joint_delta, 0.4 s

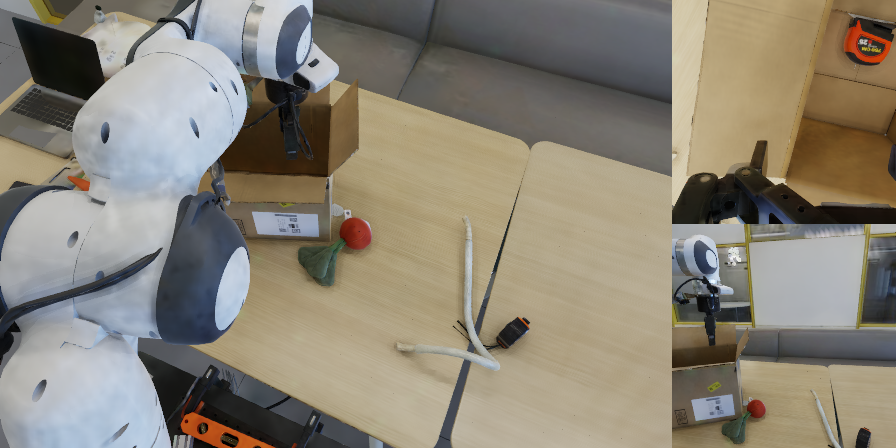R joints 9 19 4 -94 0 107 69, 614 137 343, -10 1 -99, 83 55 -8, 84. Camera 85 -210 1043, 48 23 -85, 42 -91 0

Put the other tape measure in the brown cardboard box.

R457391479363509533385501
